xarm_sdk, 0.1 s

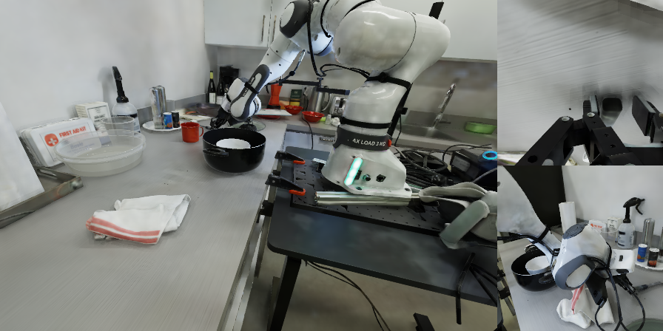R 607 -481 14, 54 -20 -82, 35 94 0, 40. Camera 176 567 355, 18 -88 -45, -97 -23 7
arm.set_servo_cartesian([606.5, -481.4, 14.0, 179.8, 35.0, 159.2])
arm.set_gripper_position(384)

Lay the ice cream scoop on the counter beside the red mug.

arm.set_servo_cartesian([592.3, -480.4, 83.9, 179.7, 34.5, 159.0])
arm.set_gripper_position(387)
